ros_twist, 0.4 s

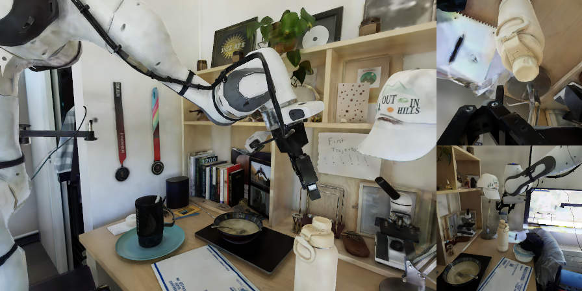R 572 -331 329, 23 -29 -93, 77 64 0, 70. Camera 88 -553 497, 65 75 -12, 76 -66 0

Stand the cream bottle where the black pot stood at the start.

twist: {linear: {x: 0.000, y: 0.000, z: 0.001}, angular: {x: 0.00, y: 0.00, z: 0.00}}
gripper: {position: 0.070}
